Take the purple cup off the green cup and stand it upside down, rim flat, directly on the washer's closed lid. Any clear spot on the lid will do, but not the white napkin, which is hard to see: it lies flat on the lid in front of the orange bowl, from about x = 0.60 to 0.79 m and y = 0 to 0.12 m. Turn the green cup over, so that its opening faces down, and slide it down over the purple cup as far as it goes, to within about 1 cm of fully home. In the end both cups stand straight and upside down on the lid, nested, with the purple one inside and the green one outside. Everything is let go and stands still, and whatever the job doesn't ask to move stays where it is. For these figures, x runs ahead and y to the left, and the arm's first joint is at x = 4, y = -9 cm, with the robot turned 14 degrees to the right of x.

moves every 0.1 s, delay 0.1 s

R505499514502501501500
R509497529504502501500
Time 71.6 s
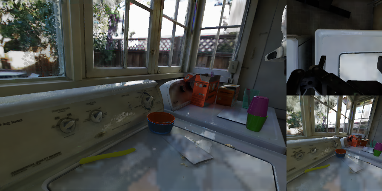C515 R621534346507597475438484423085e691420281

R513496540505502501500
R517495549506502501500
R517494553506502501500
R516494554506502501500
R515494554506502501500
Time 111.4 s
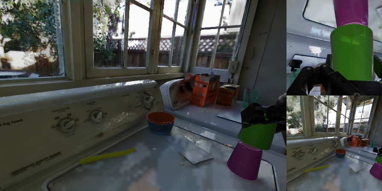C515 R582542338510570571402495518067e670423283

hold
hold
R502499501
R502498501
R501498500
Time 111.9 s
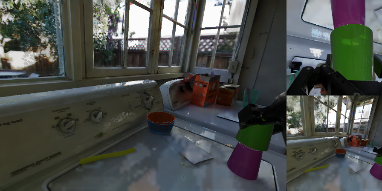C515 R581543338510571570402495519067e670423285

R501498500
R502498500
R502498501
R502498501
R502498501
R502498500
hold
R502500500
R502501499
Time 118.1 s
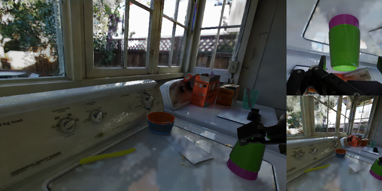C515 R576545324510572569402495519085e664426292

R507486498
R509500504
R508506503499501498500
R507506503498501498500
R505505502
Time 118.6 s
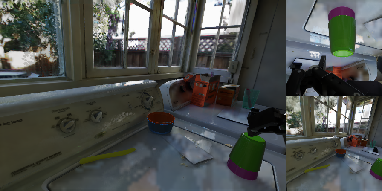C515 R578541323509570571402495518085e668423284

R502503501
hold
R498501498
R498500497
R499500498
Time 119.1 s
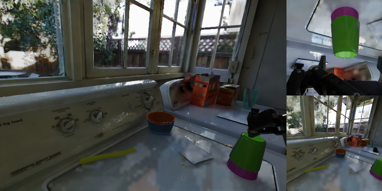C515 R578542324510571570402496518085e668423284

hold
hold
hold
hold
hold
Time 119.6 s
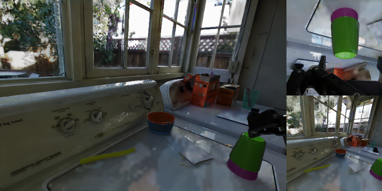C515 R578542323510571570402496518085e668423284

hold
hold
hold
hold
hold
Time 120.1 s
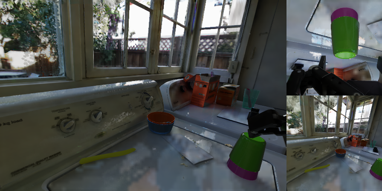C515 R578542323510571570402496518085e668423284

hold
hold
hold
hold
hold
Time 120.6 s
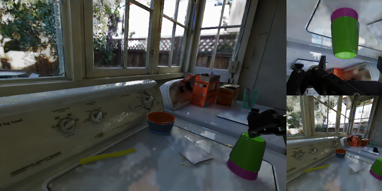C515 R578542323510571570402496518085e668423284

done
